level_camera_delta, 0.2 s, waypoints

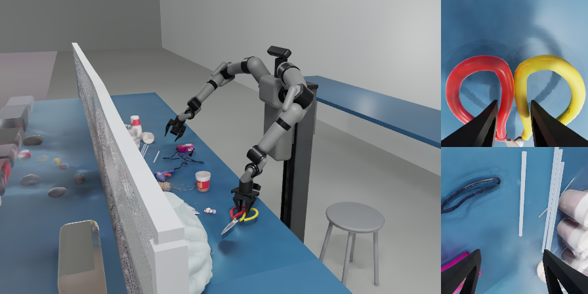R -285 717 2128, -49 87 10, -87 -49 2, 59. L 95 806 1428, -7 99 -15, 85 -2 -52, 32. Camera 843, 0 34 94, 100 0 0

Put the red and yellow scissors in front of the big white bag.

R500500500500500500501 L501510499501501501468
